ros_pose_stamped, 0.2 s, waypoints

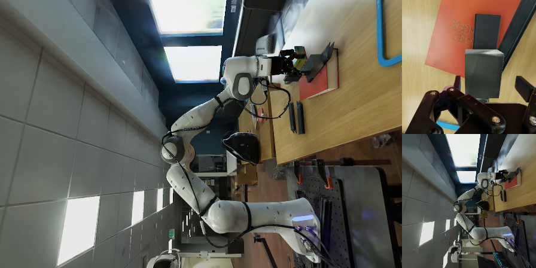R 615 -67 106, 1 0 -100, 98 22 1, 86. Camera 193 -828 516, 18 98 4, 0 4 -100
pose: {position: {x: 0.6152, y: -0.0674, z: 0.1063}, orientation: {x: 0.626, y: 0.780, z: 0.004, w: 0.005}}
gripper: {position: 0.0857}

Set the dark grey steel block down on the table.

pose: {position: {x: 0.6140, y: -0.0637, z: 0.0869}, orientation: {x: 0.628, y: 0.779, z: 0.007, w: 0.004}}
gripper: {position: 0.0863}
